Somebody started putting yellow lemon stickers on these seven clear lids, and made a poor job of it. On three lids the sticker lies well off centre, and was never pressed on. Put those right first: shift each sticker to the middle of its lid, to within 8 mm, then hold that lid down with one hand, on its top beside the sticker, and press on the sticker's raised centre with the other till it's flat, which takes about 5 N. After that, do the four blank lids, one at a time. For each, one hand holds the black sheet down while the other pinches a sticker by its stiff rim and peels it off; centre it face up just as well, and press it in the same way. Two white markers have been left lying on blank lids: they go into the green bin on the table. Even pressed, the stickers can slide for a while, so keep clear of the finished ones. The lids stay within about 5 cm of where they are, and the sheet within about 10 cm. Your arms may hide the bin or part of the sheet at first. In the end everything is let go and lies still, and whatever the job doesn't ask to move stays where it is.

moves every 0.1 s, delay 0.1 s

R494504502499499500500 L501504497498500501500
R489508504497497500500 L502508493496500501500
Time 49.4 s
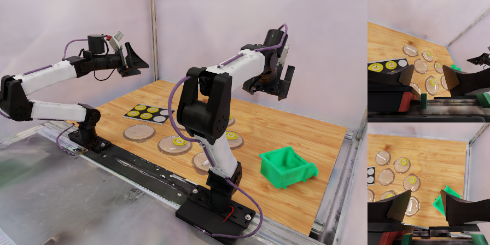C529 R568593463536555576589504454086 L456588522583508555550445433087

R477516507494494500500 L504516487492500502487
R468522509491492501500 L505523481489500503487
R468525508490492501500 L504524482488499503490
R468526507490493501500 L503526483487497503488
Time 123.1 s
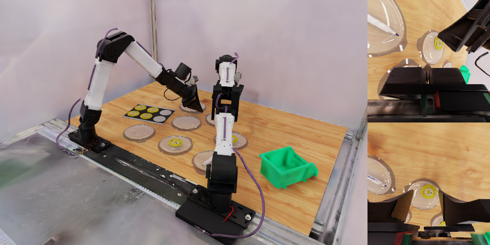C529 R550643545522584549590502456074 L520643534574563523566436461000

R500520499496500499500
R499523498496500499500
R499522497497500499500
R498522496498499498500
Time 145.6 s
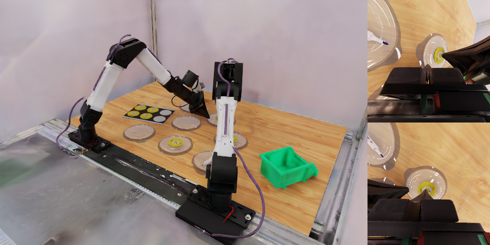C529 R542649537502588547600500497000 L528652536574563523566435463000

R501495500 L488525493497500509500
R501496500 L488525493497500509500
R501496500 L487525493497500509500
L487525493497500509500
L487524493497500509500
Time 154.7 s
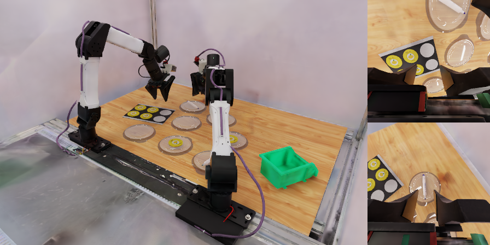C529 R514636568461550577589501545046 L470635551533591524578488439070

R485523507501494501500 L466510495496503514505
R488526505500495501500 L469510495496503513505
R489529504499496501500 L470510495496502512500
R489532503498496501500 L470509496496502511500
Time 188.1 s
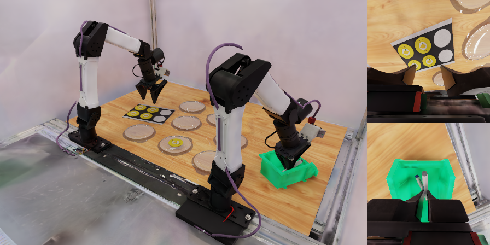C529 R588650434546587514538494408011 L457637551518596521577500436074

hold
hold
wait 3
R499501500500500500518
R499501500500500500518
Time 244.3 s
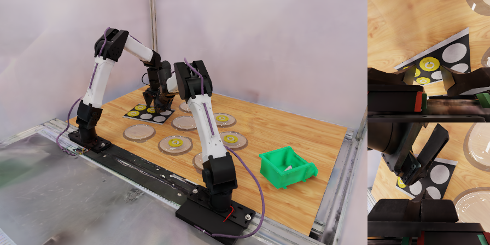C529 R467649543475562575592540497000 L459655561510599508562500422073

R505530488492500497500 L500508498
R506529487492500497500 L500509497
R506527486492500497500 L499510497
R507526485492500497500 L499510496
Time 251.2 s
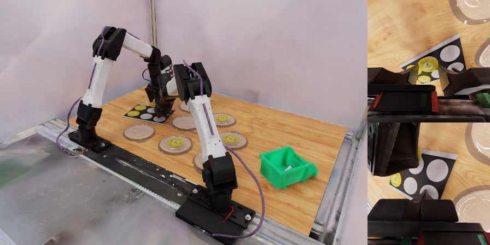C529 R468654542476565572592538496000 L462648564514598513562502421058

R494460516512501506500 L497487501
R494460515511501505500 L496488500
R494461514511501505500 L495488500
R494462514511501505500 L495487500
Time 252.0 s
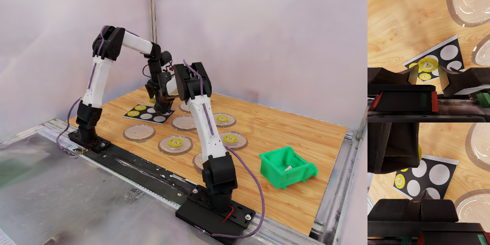C529 R467651544475560576591540498000 L462644565514598514562502422058

R506469506504502503500 L505485500
R521479506500504504500 L519485501501500499500
R536490507497506504500 L530489501501500498500
R543498507495507504500 L533495497500499498500
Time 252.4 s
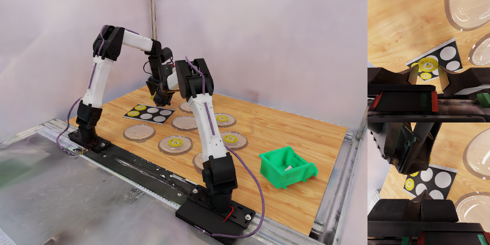C529 R468640547474554580590544500000 L465640568516597516562503422058

R550504506494509504500 L538498494499499498500
R548508502493508504500 L539499494499499497500
R545511499492507505500 L541498496500498497500
R546513499491507505500 L542498497501498497500
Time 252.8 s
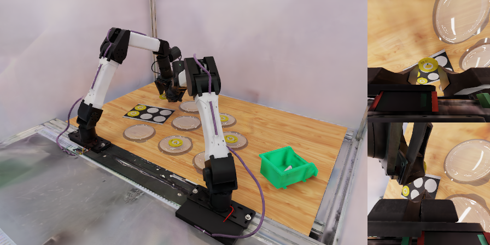C529 R483637551479553582587548491000 L477640569519597518562502422058

R547514499491508506500 L543498496501498497500
R548514499491508506500 L543498496501498497500
R547513499491508506500 L542499497501497497500
R546512499491507506500 L541500497501497497500
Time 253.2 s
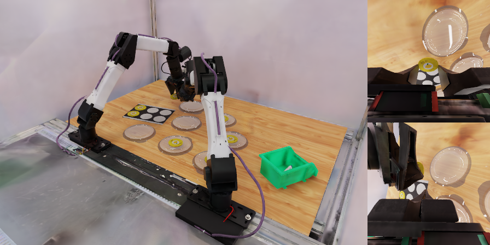C529 R498637553484555582583552482000 L491640570523595520562501422058

R545511500492507506500 L540501497500497497500
R531509500493505505500 L526501495
R527510501494504505500 L520506494499498499500
R523514500493503504500 L513511493
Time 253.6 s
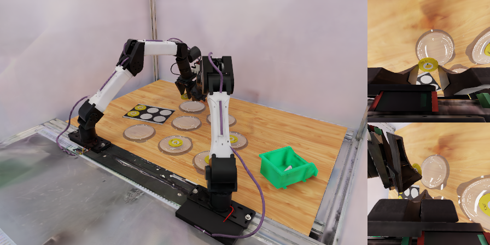C529 R512637554488556582579556473000 L503641571527594522563500422058

R523517500493503504500 L515511495500499500500
R524520500493503504500 L517512496
R522524499492503504500 L516510494501499499500
R518528498491503503500 L515505496
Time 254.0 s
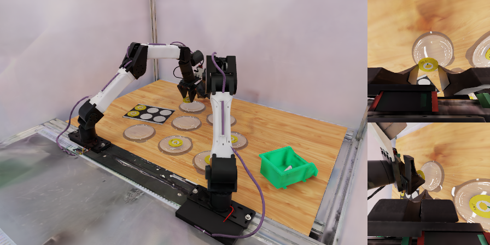C529 R518634555489555583576558471000 L505646570526594522564500423058

R511532498491502503500 L512503497
R508536497491501503500 L510504499
R507540496491501502500 L509507499
R509541496491501502500 L508508498
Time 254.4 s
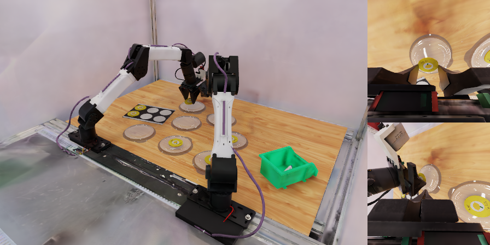C529 R521633556490555583574559469000 L507647570526594522564500423058

R510540497491501502500 L508509497
R508539497491501502500 L507508496
R506537497492500502500 L505508495
R503533497493500502500 L503508494
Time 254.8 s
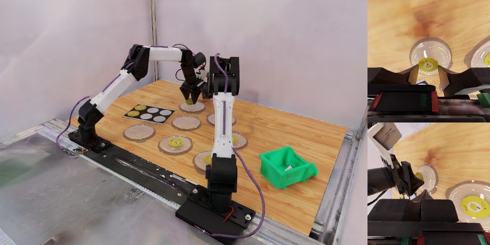C529 R523636556491557582574559467000 L509648571528593524564500423058

R502530497493500502500 L503508494
R502529497493500501500 L503507494
R502529497493500501500 L503506494
R502528497493500501500 L502506494
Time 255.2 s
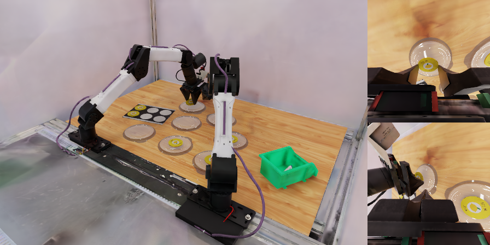C529 R523638556491557581573559467000 L509649571528593524564500423058

R502521496495500501500 L501504496
R502509497497500501500 L500502499
hold
R499495500 L500498502
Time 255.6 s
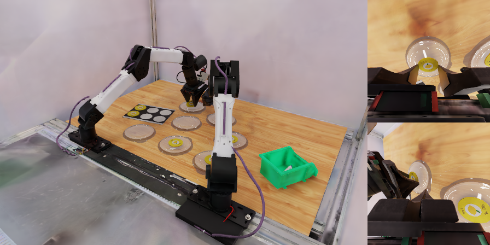C529 R524645554490562578573558463000 L509650569527593523564500423058

R499495501
R499494501
R499494501
R499495501
R499495501
R499495501 L499498501
R499495501 L499498501
R499495501 L500498501
R499495501 L500498501
R500496501 L500498501
R499496501 L500498501
R500496501 L500498501
R499497500
R500497501
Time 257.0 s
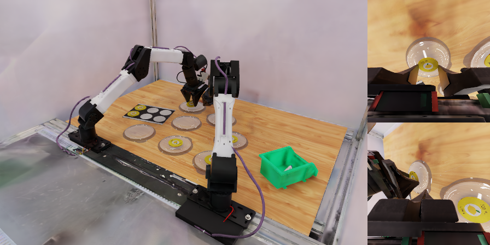C529 R524645554490562578572558463000 L510650569527593523564500423058

R500497500
R500497500
R500497500
R500497500 L499500500500500500514
R500497500 L500500500500500500514
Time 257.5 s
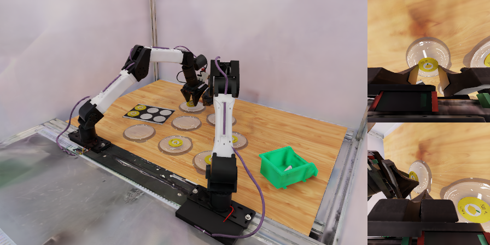C529 R524645554490562578572558463000 L510650569527593523564500423059

R500498500 L500500500500500500512
hold
hold
hold
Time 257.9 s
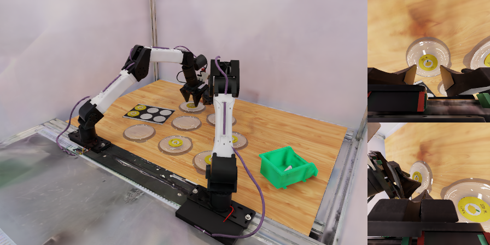C529 R524644555490561578572559463000 L510650569527593523564500423071

hold
L501492501501500498500
R501502500 L502484502502500497500
L502480502503500496500
L503476502503501496500
L503476501503501496500
L503477502503501496500
L503477502503501496500
L503477502503501496500
L503477501503501496500
L503477501503501496500
R497502505 L503479502503501496494
R493503510501500499500 L502486502502500497494
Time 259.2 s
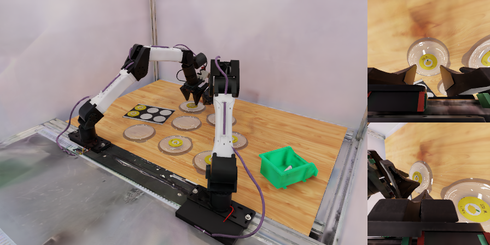C529 R524644555490561578572559463000 L510647569529592525564500423070

R489504518502500499500 L501498501500500499487
R487510523502500500500 L501509501499500501487
R483521524 L502515502499500502487
R481531522497501500500 L504517503498501502487
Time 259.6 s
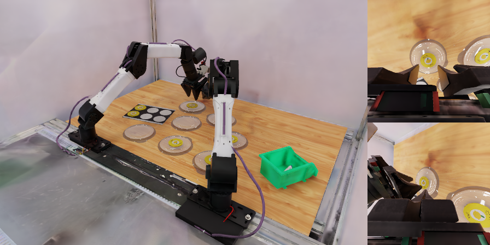C529 R523637561489555583573561469000 L511642570532591527564500423055

R487532512495501500500 L504520503498501503487
R494529504494502499500 L502526503497500504487
R499525498494502499500 L499533499496500506487
R503522498495503499500 L496534497495500506487
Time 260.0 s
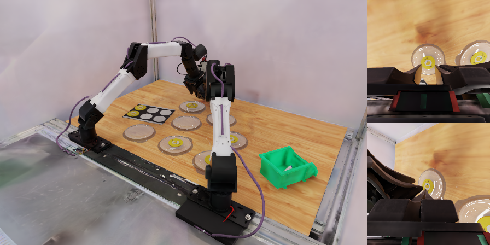C529 R518640566488554583573562470000 L513639572535589529564500423038

R502527498494502499500 L496531497496501505487
R502531497494502499500 L497527498496501505487
R501535497493501500500 L497527498496500505487
R501537496493501500500 L497527498496500504487
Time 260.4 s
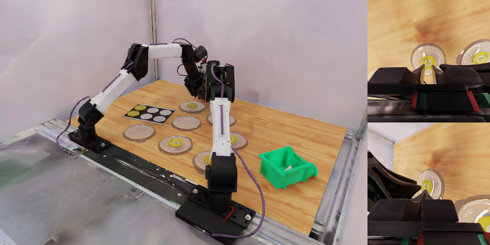C529 R519642566489555582573561469000 L513640572533590528564500423020

R500539495492501500500 L497525498497500504490
R500539495492501500500 L497518498497500503492
R501532495494501500500 L499510499499500502494
R501529494494501499500 L499505500499500501495
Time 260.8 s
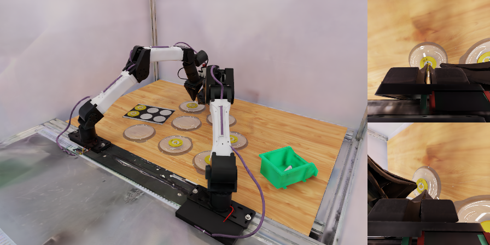C529 R519648565489559580572560466000 L512646571530592526564500423002

R501526493494501499500 L500501500
R501527492493501499500 L501497500
R501530491492501499500 L501496500
R501532489491501499500 L501496501501500499504
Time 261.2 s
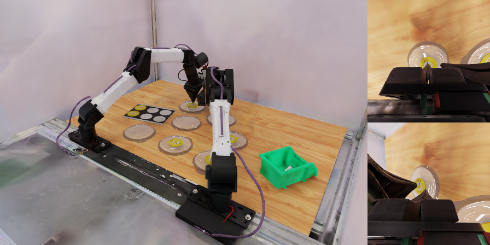C529 R519650564489560579572559465000 L512648571529592525564500423000

R501534489491501499500 L501496501
R501533489491501499500 L501496501
R501531490492501499500 L501496501
R501529491493501499500 L501496501
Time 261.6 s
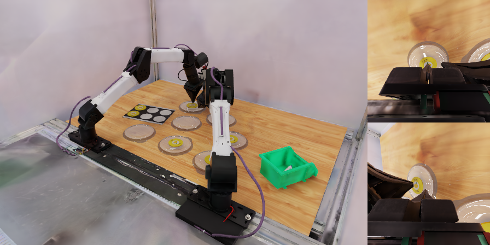C529 R519652563490562578572558463000 L512648571529592525564500423000

R501526492494501499500 L501496501
R501526492493500499500 L501496501
R501526492493500499500 L501496501
R501526492493501499500 L501496500
R501526491494501499500 L500497500
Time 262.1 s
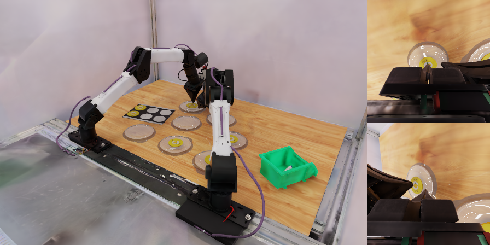C529 R519652563490562577572558463000 L512648571529592525564500423000

R501525491493501499500 L500497500
R501525491494500499500 L500495500
R501524491494500499500 L501492501
R501523490493500499500 L501493501
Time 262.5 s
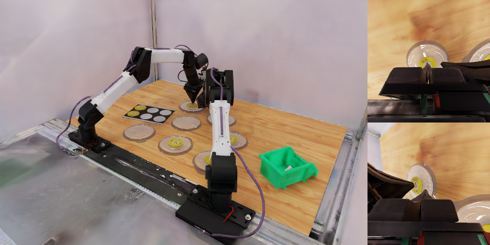C529 R519653564490562578572559463000 L512648571529592525564500423000

R501524489493500499500 L501496500
R501524489493500499500
R501523489493500499500 L500503500
R501524489493500499500 L499503500
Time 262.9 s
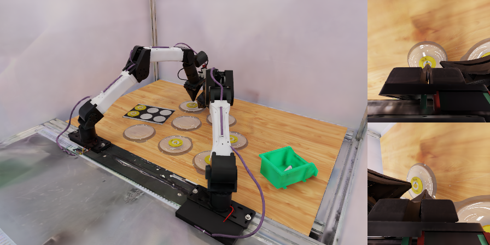C529 R519653564490562578572559463000 L512646571530592526564500423000

R501524489493500499500 L499503500
R501524489493500499500 L500503499
R501524489493500499500 L500503499
R501524489493500499500 L500503500
R501524489493500499500 L499503500
R501523489493500499500 L499502500
R501524489493500499500 L500502500
R501524489493500499500 L500502500
R501524489493500499500 L500502500
R501524489493500499500 L500502500
R501524489493500499500 L500502500
R501523489493500499500 L499506501499500501500
R501523489493500499500 L497511502498500502500
R501524489493500499500 L496517501497501503500
R501524489493500499500 L494525500496500505500
R501523489493500499500 L492527498495500505500
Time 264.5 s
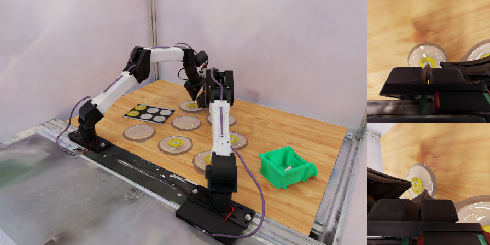C529 R519653564490562578572559463000 L513647572530592526564500423000

R501524489493500499500 L492525496495500505500
R501524489493500499500 L493518497496500504500
R501524489493500499500 L494513497497500503500
R501524489493500499500 L495512498497500503500
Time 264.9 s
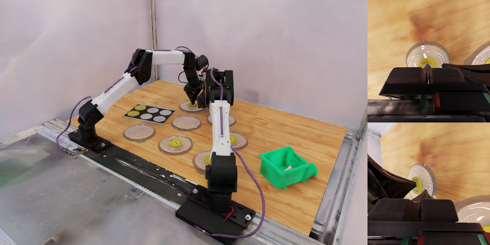C529 R519653564490562578572559463000 L512651571527593524564501423000

R501524489493500499500 L496510498
R501524489493500499500 L496510498
R501524489493500499500 L495510498
R501523489493500499500 L495509498
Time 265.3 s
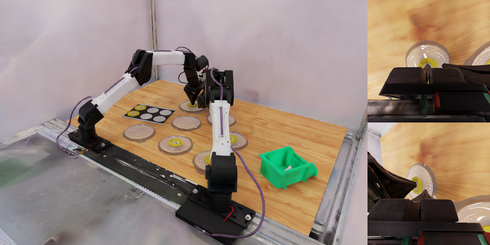C529 R519653564490562578572559463000 L511652571527594523564500423000

R501524489493500499500 L496509498
R501524489493500499500 L493516496497500504500
R501524489493500499500 L490521493496500505500
R501523489493500499500 L488525492495500506500
R501523489493500499500 L488525492495500507500
R501524489493500499500 L486529490494500508500
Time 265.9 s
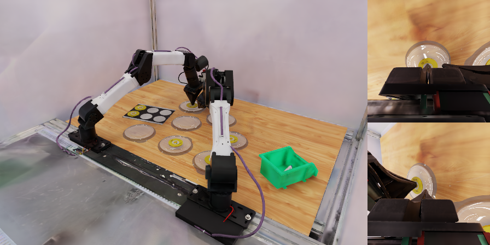C529 R519653564490562578572559463000 L511652571527594523564500423000

R501524489493500499500 L485531489493500509500
R501523489493500499500 L483533488493500509500
R501523489493500499500 L482536487492500510500
R501524489493500499500 L481538486492500511500
R501524489493500499500 L480541485491500511500
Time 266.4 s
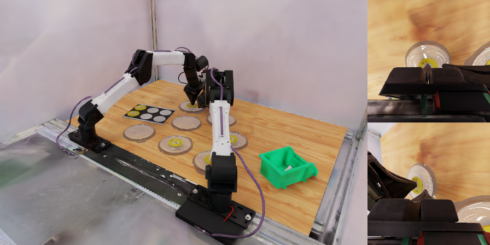C529 R519653564490562578572559463000 L511652571527593523564500423000

R501524489493500499500 L479541485491500512500
R501523489493500499500 L480541485491500511500
R501523489493500499500 L480541485491500511500
R501524489493500499500 L481541486491500511500
R501524489493500499500 L480541485491500511500
R501524489493500499500 L480541485491500511500
R501524489493500499500 L481541486492500511500
R501523489493500499500 L480541486491500511500
R501523489493500499500 L480541485491500511500
R501524489493500499500 L486528490494500508500
R501524489493500499500 L492514495497500504500
R501524489493500499500 L493512496498500504500
R500513493496500499500 L498498500501500500500
R500502498499500499500 L505483505504500496500
R500490503503500500500 L509471509507500493500
R499479508506500500500 L513460512509500490500
R499470511509500500500 L513460512509500490500
R498461514512500501500 L513461512509500491500
R498462514512500501500 L511462510508500491500
R498463514511499501500 L510463509507500492500
R498463513511499501500 L510463509507500492500
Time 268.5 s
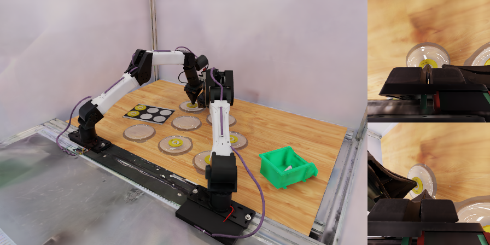C529 R519652564490561579572559463000 L512651572529593524564500423000

R498463513511499501500 L510463508507500492500
R497463513511499501500 L509465508507500492500
R497463513511499501500 L508470507506500493500
R497464512510499501500 L506482504504500496500
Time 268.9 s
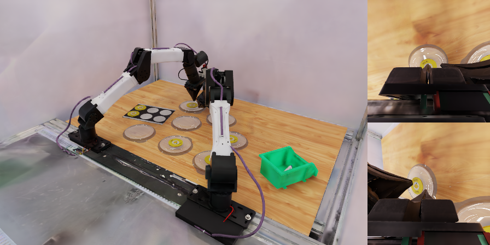C529 R519652565490560579572559464000 L514644574534590527564500423000

R498467510509499501500
R494466506507499500500 L492512496498500504514
R490466502505498500500 L485511493497500505507
R479469495503497499500 L471510489496501506511
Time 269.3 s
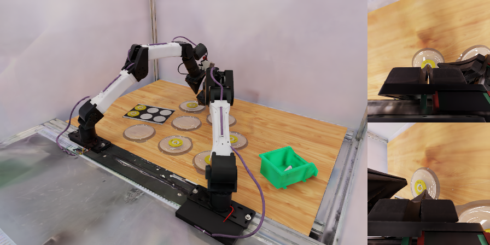C529 R519649567490557582572561467000 L515639575538588530564500423005

R469474488501495499500 L460502487496501505500
R466482484499495498500 L460491490498501502505
R464493479497494498500 L462485493500501500512
R467501478496495497500 L464490492500502500512
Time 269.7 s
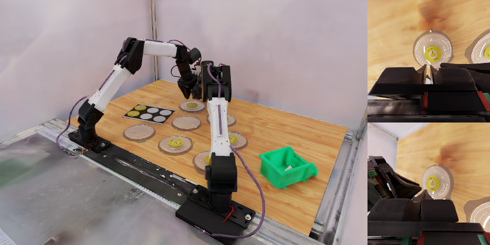C529 R510640566486553583574562473000 L502641570530592526564501423013

R469507477495496497500 L461500486498503502509
R480506482496498497500 L472505487497503502500
R479502483496497497500 L471505488497503503511
R478499483497497497500 L469504488497503502511
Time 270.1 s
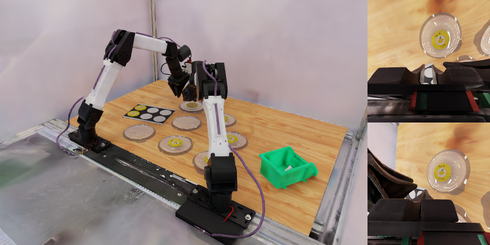C529 R499641560481556581576560475000 L491638568529592526563502423024

R474499480496496496500 L459505483496503504508
R480501481496497496500 L467503486496502503500
R477503480496497496500 L469501488497502502512
R477506478494497495500 L468504486496503502512
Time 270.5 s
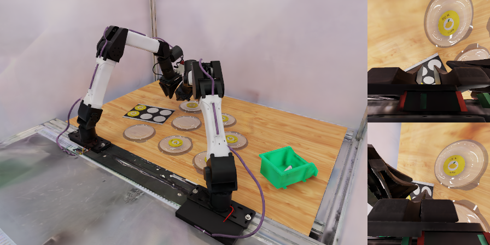C529 R490639558478556580577560479000 L480638566526593525563503422035

R475508476494497495500 L458508479494503504509
R481507480494497495500 L467506484495502504500
R479507477494497496500 L467504485495502503511
R479507477494497495500 L466505483495503504511
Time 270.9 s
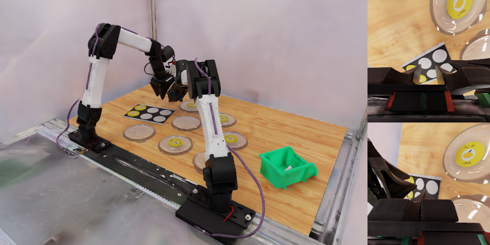C529 R481639554475558578579558482000 L469637563524594524562504422046

R476507475494496495500 L456509477493503505508
R482506478494497495500 L465508481494503504500
R479508477494497495500 L465508482494503504512
R479510476493497495500 L464510480493503505512
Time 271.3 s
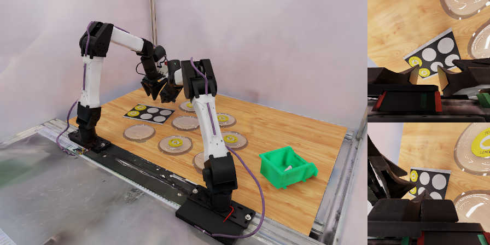C529 R472638550473559576581557485000 L459637560522595523562505421056

R477511475493497494500 L456513476492503506509
R483509478493498495500 L464511479492503505500
R485513480494498495500 L470516480493503504507
R490515483495499496500 L478522481493503503507
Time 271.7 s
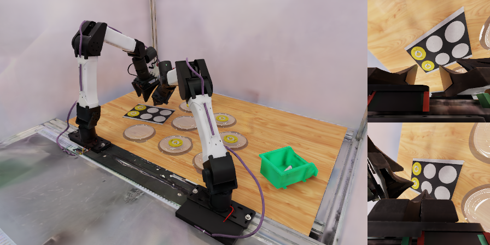C529 R463640545470562573583554487000 L448638558519596521561506421067

R492516486495499496500 L478528480492503503506
R494518486495500496500 L481525484493502503500
R493520486495499496500 L485520489495502502500
R496521487495500496500 L490515490496502501500
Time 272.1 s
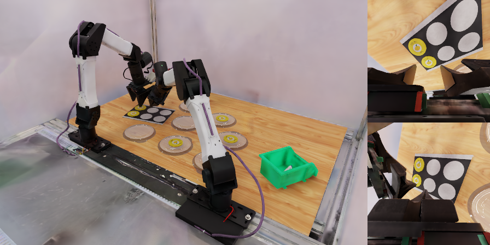C529 R459640543469563572584554489000 L441643554515597517559505420073

R500523489495500496500 L493514491496502500500
R504526491495501496500 L495515491496501500500
R505527492495501496500 L496516491495501500500
R504528492495501496500 L496517489495501500500
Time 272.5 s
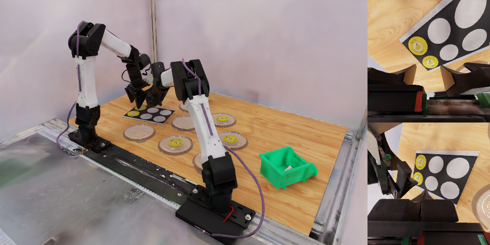C529 R457641541468563571584553490000 L439645554515597518559506419073

R503530492495501496500 L496518489495501500500
R504531491495501496500 L496517489494501501500
R504531491494501496500 L497514489494501501500
R505530491494501496500 L498512490495500500500
